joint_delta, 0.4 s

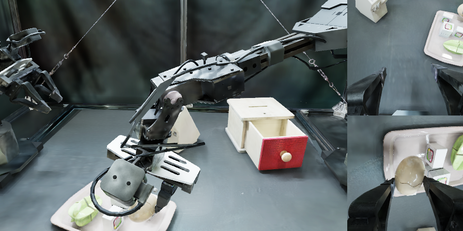R joints 24 36 -21 -10 67 -43, -186 41 74, 8 19 -98, 32 92 21, 38. L joints -6 -77 68 12 50 -16, 16 291 182, 6 -76 -65, -100 -9 1, 69. Camera -583 -35 416, 92 6 -40, 7 -100 0

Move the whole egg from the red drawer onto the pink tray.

R502490498499491504493
